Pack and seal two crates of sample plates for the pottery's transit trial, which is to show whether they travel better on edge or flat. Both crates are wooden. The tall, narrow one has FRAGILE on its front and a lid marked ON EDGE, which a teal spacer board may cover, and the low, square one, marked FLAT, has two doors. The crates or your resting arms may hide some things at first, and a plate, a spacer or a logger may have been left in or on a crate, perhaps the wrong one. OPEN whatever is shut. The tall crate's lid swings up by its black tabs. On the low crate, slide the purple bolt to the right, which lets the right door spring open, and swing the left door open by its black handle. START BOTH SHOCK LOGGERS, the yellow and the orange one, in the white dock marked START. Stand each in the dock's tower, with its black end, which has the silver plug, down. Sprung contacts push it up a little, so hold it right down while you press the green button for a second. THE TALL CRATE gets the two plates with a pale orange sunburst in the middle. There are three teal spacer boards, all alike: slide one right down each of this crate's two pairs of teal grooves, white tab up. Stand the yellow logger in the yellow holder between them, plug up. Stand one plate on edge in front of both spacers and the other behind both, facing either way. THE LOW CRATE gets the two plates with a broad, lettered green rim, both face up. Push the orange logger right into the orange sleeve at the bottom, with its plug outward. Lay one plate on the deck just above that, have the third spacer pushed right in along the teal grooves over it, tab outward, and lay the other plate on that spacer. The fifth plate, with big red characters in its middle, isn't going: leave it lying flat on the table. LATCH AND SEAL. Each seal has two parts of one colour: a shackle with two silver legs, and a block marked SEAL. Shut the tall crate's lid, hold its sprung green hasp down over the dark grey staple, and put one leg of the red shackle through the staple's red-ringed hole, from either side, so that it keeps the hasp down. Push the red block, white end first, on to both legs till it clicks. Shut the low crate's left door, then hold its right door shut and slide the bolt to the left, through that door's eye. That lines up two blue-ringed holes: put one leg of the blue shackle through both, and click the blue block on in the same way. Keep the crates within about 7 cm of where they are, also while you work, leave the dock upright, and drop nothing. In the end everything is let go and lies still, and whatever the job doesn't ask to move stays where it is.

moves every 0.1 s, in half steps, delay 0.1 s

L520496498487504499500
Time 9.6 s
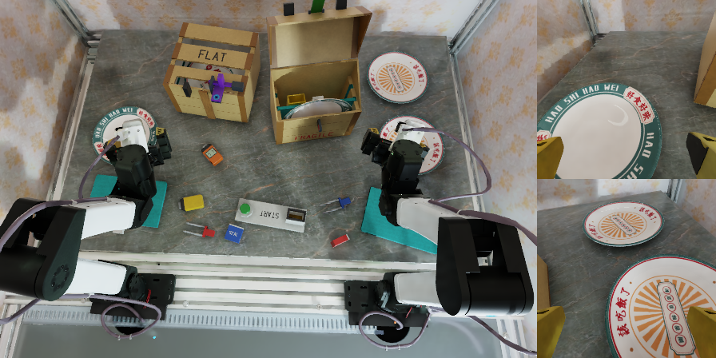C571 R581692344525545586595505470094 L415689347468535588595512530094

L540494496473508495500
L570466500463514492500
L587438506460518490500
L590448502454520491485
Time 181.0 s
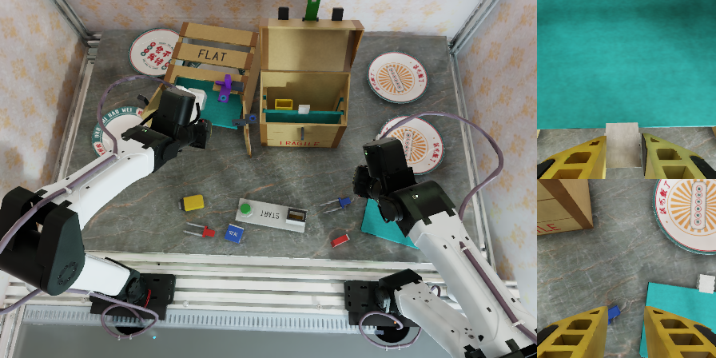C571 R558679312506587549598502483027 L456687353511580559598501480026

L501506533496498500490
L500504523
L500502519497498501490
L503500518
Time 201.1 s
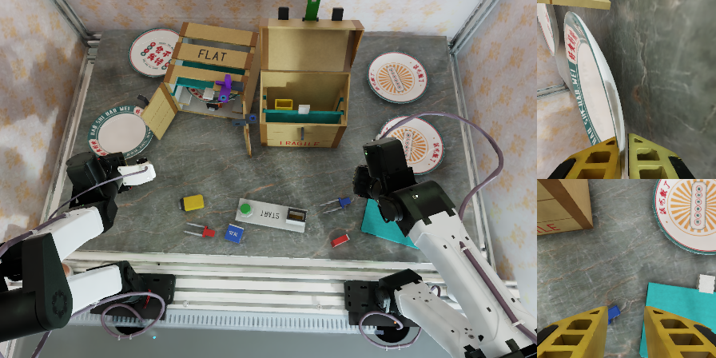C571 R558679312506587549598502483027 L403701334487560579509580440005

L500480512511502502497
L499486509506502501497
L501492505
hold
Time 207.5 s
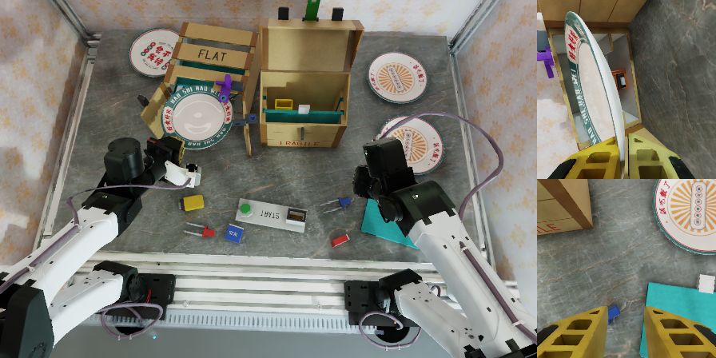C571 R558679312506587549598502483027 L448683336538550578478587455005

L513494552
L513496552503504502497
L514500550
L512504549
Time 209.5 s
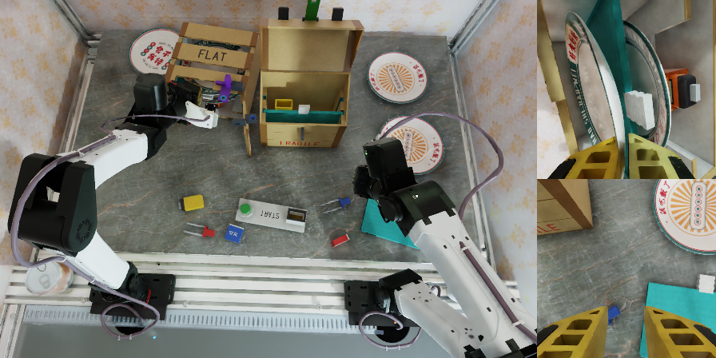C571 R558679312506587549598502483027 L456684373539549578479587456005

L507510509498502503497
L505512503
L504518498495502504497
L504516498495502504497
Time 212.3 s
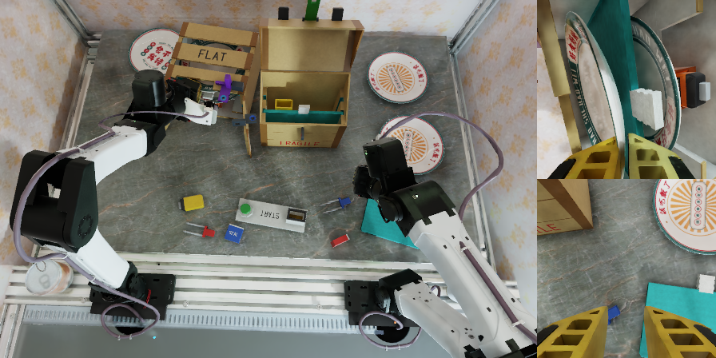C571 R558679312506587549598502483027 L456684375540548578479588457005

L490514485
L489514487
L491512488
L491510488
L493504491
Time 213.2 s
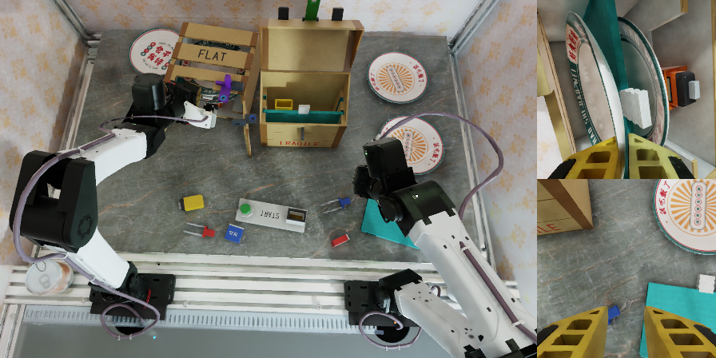C571 R558679312506587549598502483027 L455685374541548578478588457005

L495500497
L496500500
L496500500
hold
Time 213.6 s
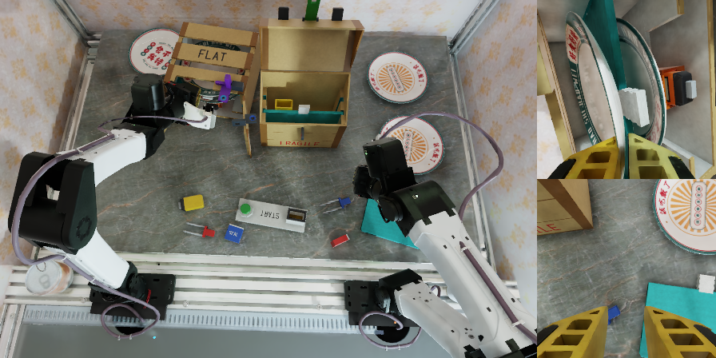C571 R558679312506587549598502483027 L455685373541549577477587457005

hold
hold
L499500502500498500514
L499500502500498500506
hold
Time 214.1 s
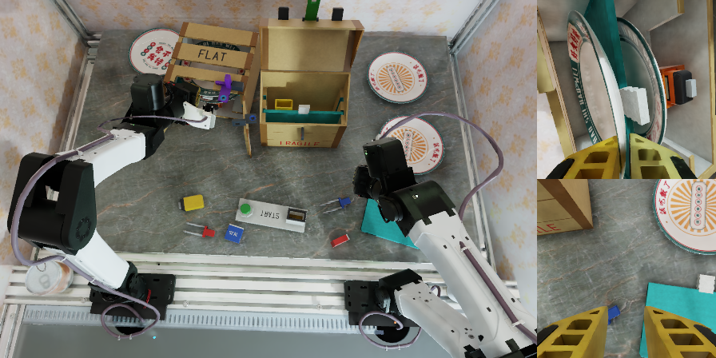C571 R558679312506587549598502483027 L454684373540548578478588457010

L507514497
L509518496494504499500
L509516496494504499500
L509516496494504499500
L500500477496504500500
L491484457497504498500
L476478434495500497500
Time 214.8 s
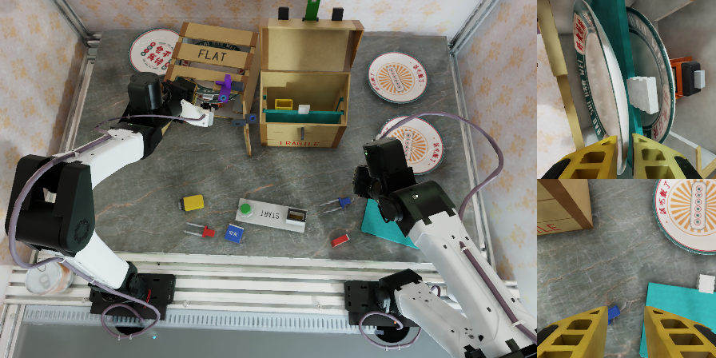C571 R558679312506587549598502483027 L453683373538548579478588458010

L463468417494496494500
L466476428494496494500
L457502428489490496500
L449526425482486499500
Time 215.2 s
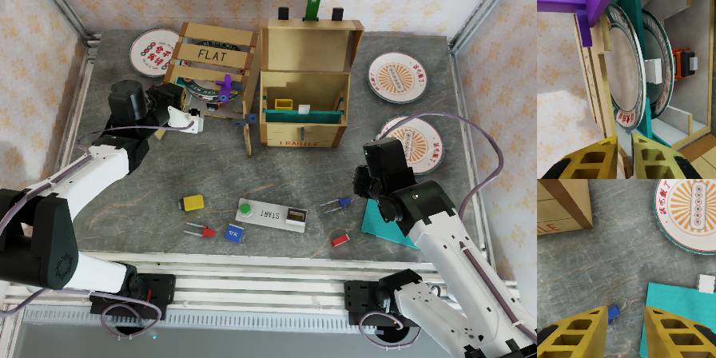C571 R558679312506587549598502483027 L448674365537543582482590461010

L438536416481480500500
L450528435483484501500
L447526438485484502500
L441530434483482501500
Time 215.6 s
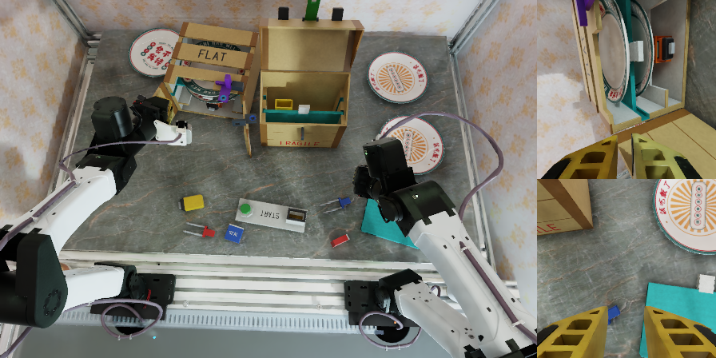C571 R558679312506587549598502483027 L441672356531544584486590458010

L429538420480480502500
L448538436481486500500
L444532445484488500490
L437532450486488501490
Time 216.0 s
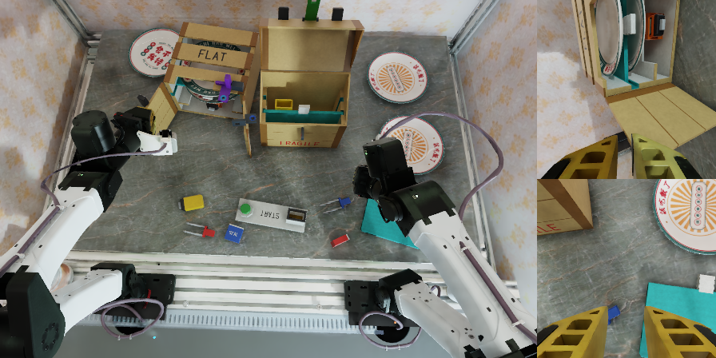C571 R558679312506587549598502483027 L431671348523545586490590457006

L436532447487490499500
L447534480487494499500
L463542508484500500500
L471550525482502499500
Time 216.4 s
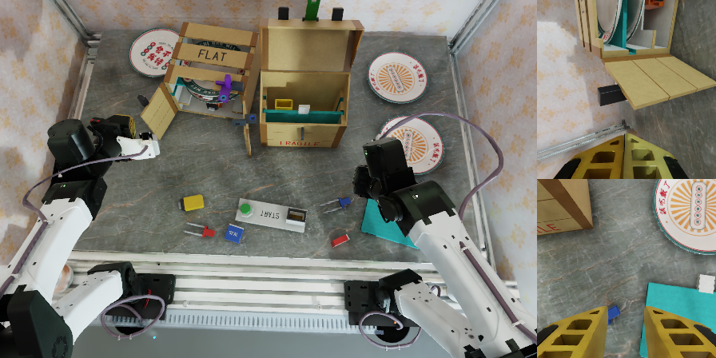C571 R558679312506587549598502483027 L420671345515545588496589455000

L474536531487502499500
L480516530493502500500
L491514527495504501500
L500518523493506500500
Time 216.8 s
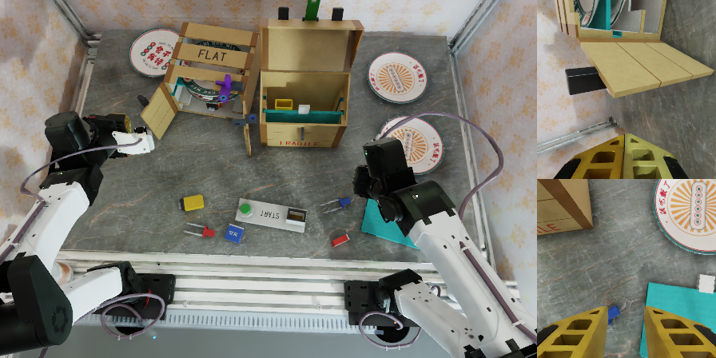C571 R558679312506587549598502483027 L415676349513551585499586449000

L506524517490506501500
L505524515490506501500
L507522511490508501500
L507526511490506501500
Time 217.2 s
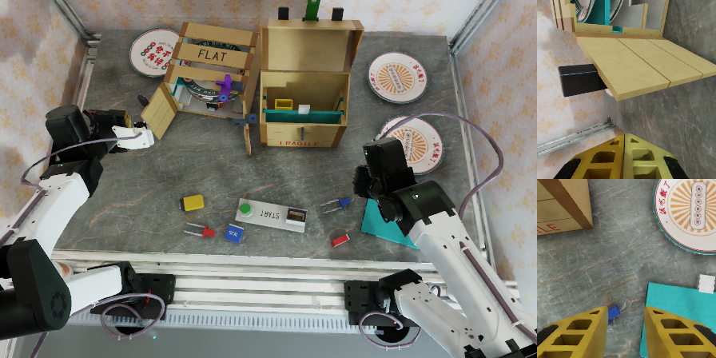C571 R558679312506587549598502483027 L414677352513552584499585447000

L511530509488508500500
L511528504490506501500
L508522502491506499500
L507518500493506500500
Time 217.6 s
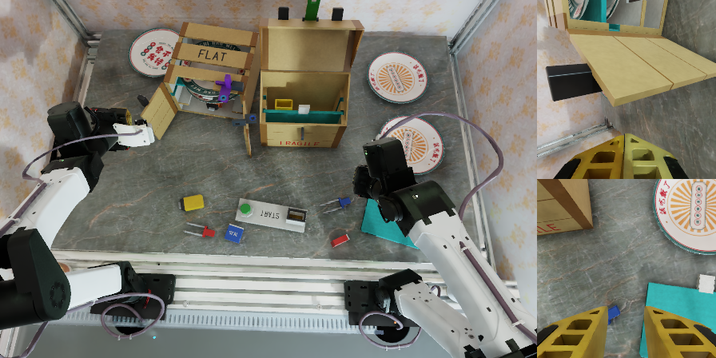C571 R558679312506587549598502483027 L414679354513554583499584446000

L507518500493506500500
L510518499493506500500
L510518499493506500500
L508516498493506500500
L508512495495506501500
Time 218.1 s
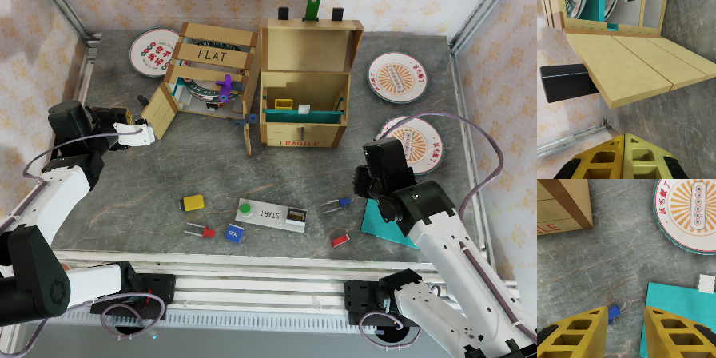C571 R558679312506587549598502483027 L414680354513555583499583445000

L508508495496504500500
L505506496
L504504498
L503502499
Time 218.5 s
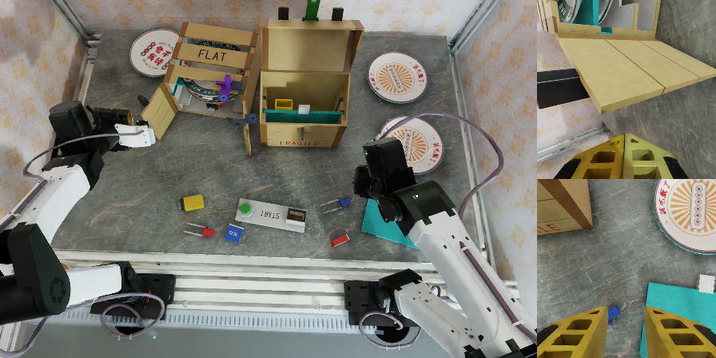C571 R558679312506587549598502483027 L414681354515556581498582443000

hold
hold
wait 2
R482512510508492495500 L500508519502500501500
R463522520513486489500 L502516539504498500500
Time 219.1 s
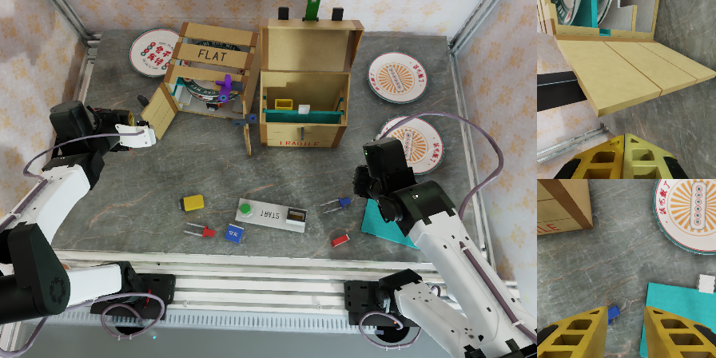C571 R558679312506587549598502483027 L415681354515557581498582443000

R440526529523478481500 L506530548503498499500
R427522536529472475500 L507530551504496500500
R423510542535472472495 L520508517509492501500
R423500550541472471495 L531486484511488502500
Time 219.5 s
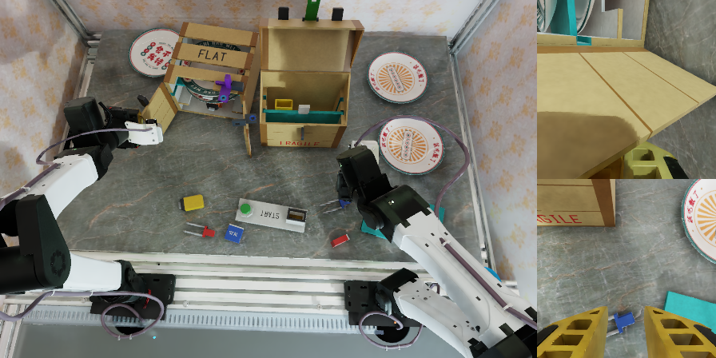C571 R548684314506583555600495497027 L418689358518560578497579439000

R423498550542472469489 L544478466512486500500
R425498548542470469491 L547482456510486499500
R423498547541470471489 L546484470510484499500
R421496546543468472493 L545488480508484498500
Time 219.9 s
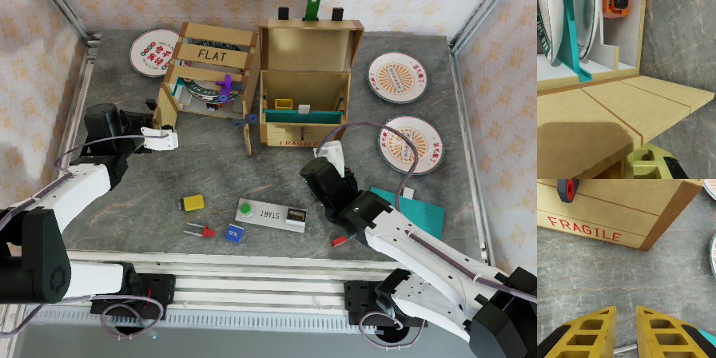C571 R535686319505573568597480514013 L428688354518559579495580441000

R418496544543468472489 L549490499505484499500
R415494540543468472494 L553490516505484499500
R414494539543468472500 L552490529505486499500
R415492537542468474500 L551490540505486499500
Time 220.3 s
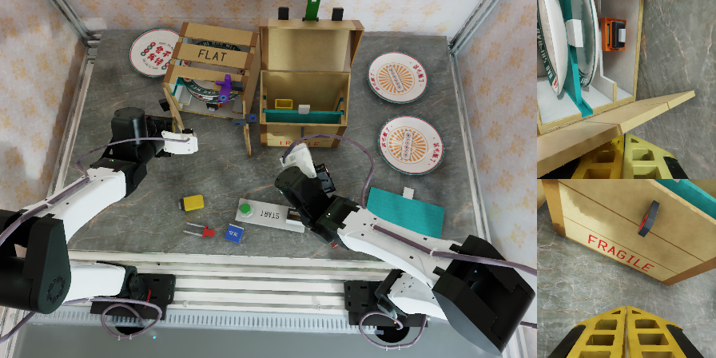C571 R521689323500561579589464528000 L440689353518560578494580440000

R416482538542470476500 L538496542503486499500
R414470539544472482500 L533502538500486500500
R425464536538476488500 L518504532497488501500
R424472534536476487500 L513506536497488501500
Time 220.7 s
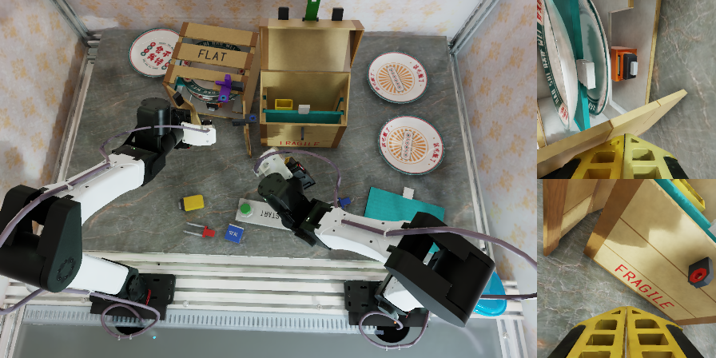C571 R510691328493549587577448536000 L450689359518560578494580440000

R418478532534476486500 L513504545500490500500
R416490527529474487500 L506504536500490500500
R421494518524474491500 L498502520500490500500
R443482513519482500500 L480488479500490500500
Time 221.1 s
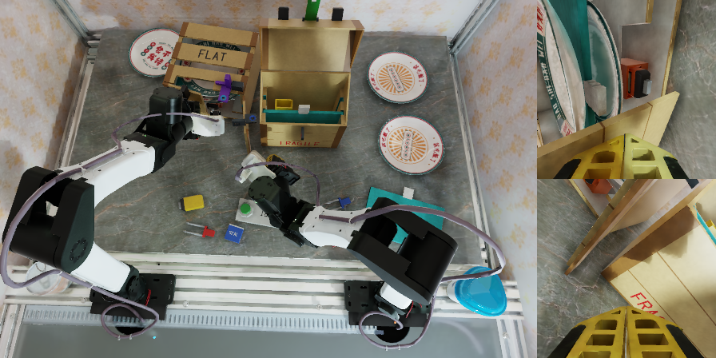C571 R501694331487542590566436539000 L454689364518561577494579439000

R456476511514488504500 L469476451502490501500
R464472506511490509500 L469474446503490499500
R466478505508492510500 L461466432497482493500
R470484503507492509500 L460466427492474486500
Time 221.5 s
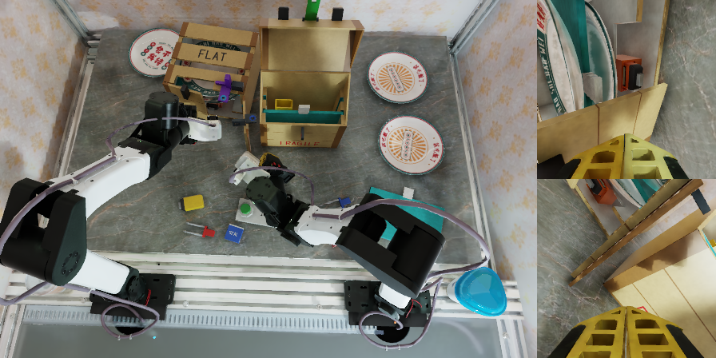C571 R498694332485538591563432538000 L453687360518561577494579439000

R473486502505494508500 L463482438488474488500
R476488502505494508500 L457486444487468483500
R484492500501496505500 L448492450484460476500
R493498500 L441478451484454469500
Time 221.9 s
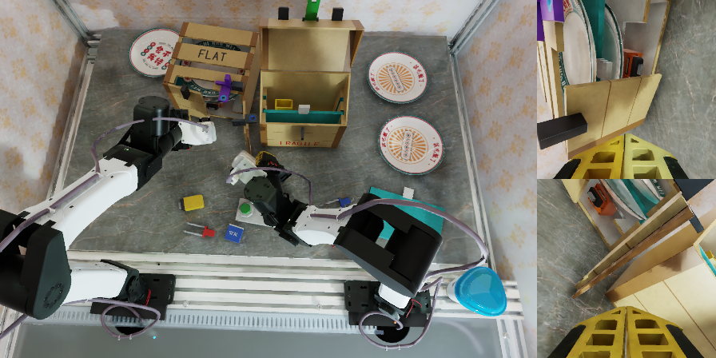C571 R495692332482535592564433538000 L450681353516562577505577436000

L439460454487450464500
L442458453486450461500
L446460454484452460500
L454460452484454460500
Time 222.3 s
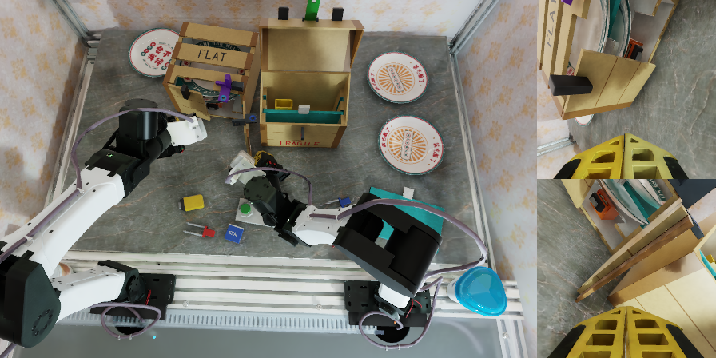C571 R494692332480535592564434539000 L445676346513566574529569434000

L459458452484456460500
L461460449484458460500
L459462447484458460500
L459464447484456460500
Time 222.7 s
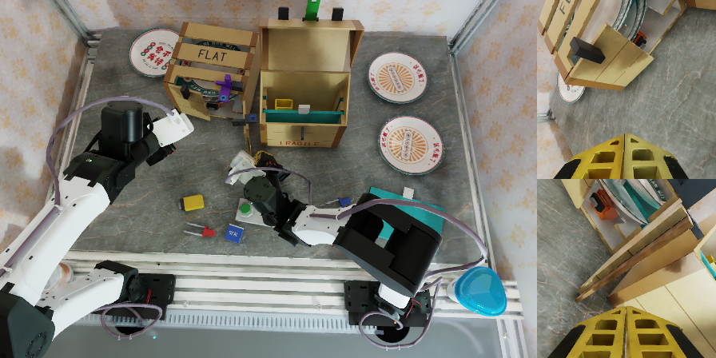C571 R494692332480535592564434539000 L440670340511569571552557436000

L461464449483458462500
L470472461487468471500
L471474466491472476500
L475476468493474477500
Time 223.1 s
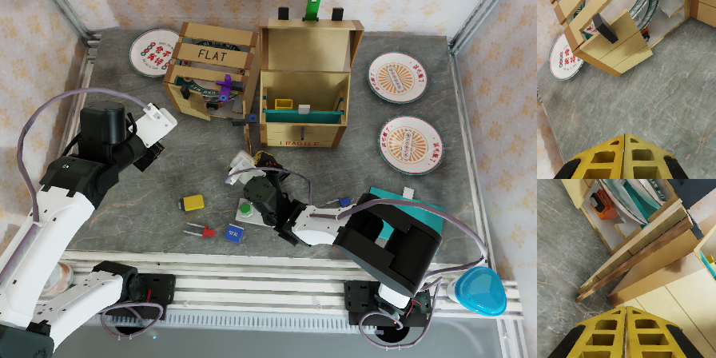C571 R494692332480535592564434539000 L436665335511573568569543442000

L475474471496474479500
L478470478499478483500
R506500501500502500500 L479472488501482487500
R512496503500506500500 L480476495503484490500
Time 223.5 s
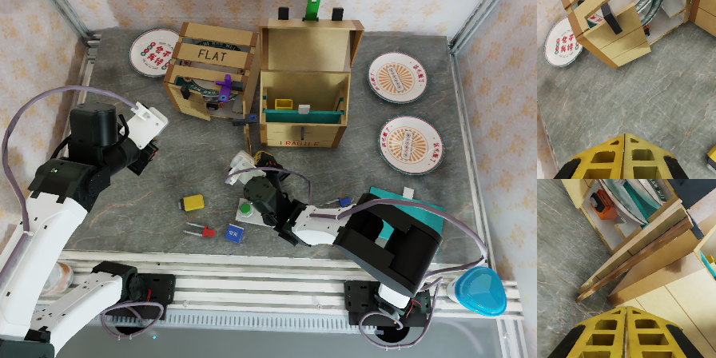C571 R494692332480535592564434539000 L435663332511574566577536447000

R516494505500508500500 L481478500505484491500
R519492504500508500500 L482476503506484494500
R523488504500510500500 L481474505508484495500
R520486505502510501500 L481476505509486496500
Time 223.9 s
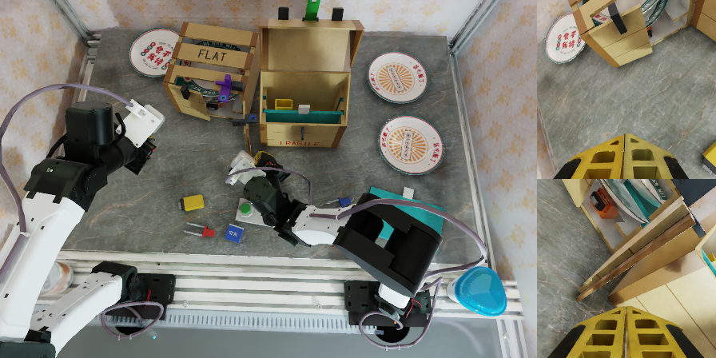C571 R494692332481536591564434539000 L434661332511574566580533450000

R520484505503510499500 L480484502507488497500
R519482507504510500500 L480486502505488499500
R519482507504510500500 L483486501505490499500
R517482506504508500500 L483486501505490499500
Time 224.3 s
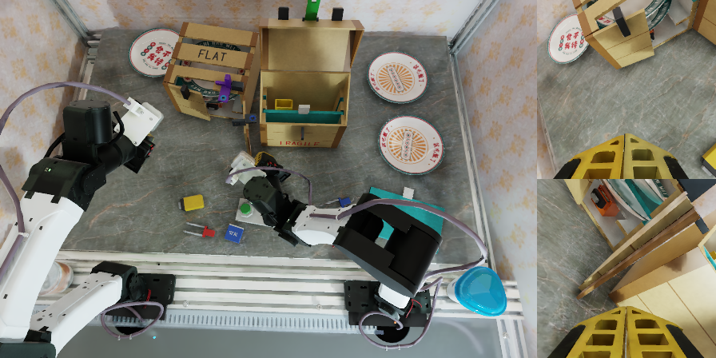C571 R495693332481536591564434539000 L434660332511574566581532451000

R517482506504508500500 L486486501507492500500
R516482505503508502500 L488488500506494501500
R513484505502506501500 L493492500
R510486503 L496498502
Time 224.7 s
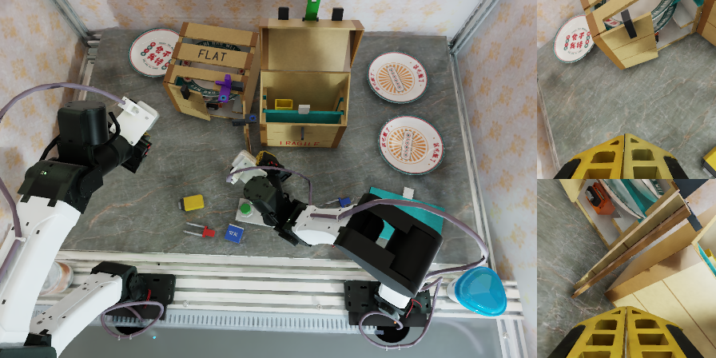C571 R496692333483535592565433537000 L432659332510572568582533454000

R504494500 L498502503
hold
R499504497
hold
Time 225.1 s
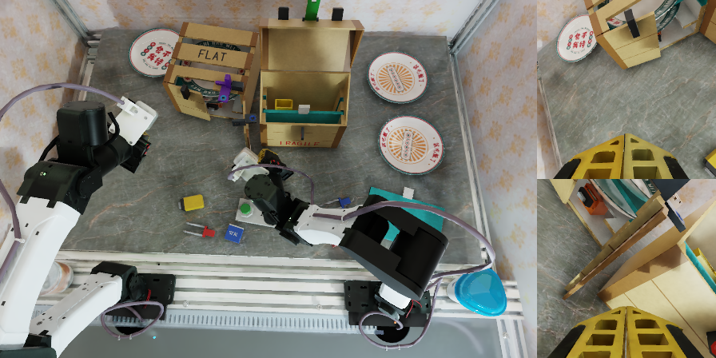C571 R497690333485535593566434536000 L432658332509572569583533455000

hold
hold
R502510520 L521502524500494496500
R506520541 L539504547501486491500
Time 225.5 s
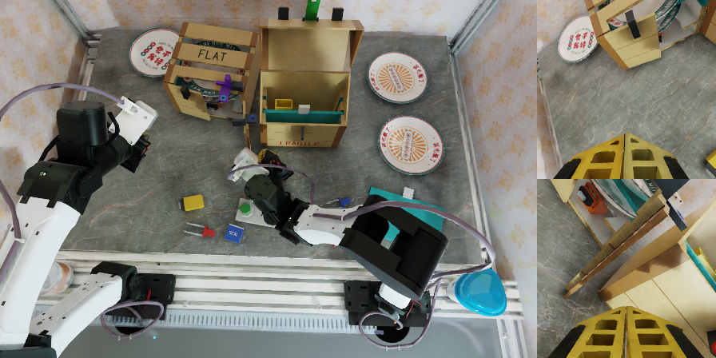C571 R497690333485535592566434536000 L432658332508572569583534455000

R504520544 L540504550501486491500
R496532542500498500500 L554496554498484487514
R488540532499494497500 L559490554498482485509
R487544534498494496500 L573490560497480482507
